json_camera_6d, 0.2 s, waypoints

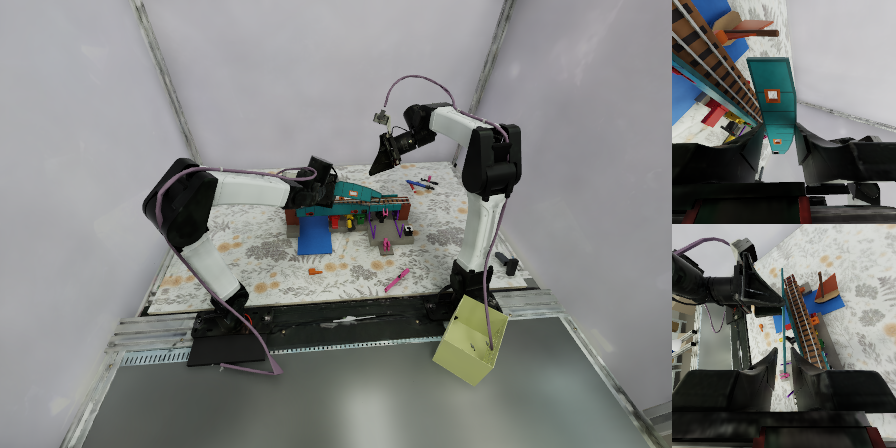R 109 -164 861, -91 34 25, 14 -30 94, 20. L -11 -113 884, 12 -25 96, 16 -95 -27, 49. Camera 707, 0 -73 -69
{"right": {"position": [0.109, -0.164, 0.861], "rotation": [-0.392, -0.893, -0.221, 0.145, -0.297, 0.944], "gripper": 0.020}, "left": {"position": [-0.011, -0.113, 0.884], "rotation": [-0.979, -0.187, 0.078, 0.160, -0.949, -0.273], "gripper": 0.049}}

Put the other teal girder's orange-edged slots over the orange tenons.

{"right": {"position": [0.109, -0.164, 0.861], "rotation": [-0.392, -0.893, -0.222, 0.143, -0.297, 0.944], "gripper": 0.021}, "left": {"position": [-0.005, -0.127, 0.879], "rotation": [-0.984, -0.152, 0.095, 0.115, -0.942, -0.316], "gripper": 0.006}}
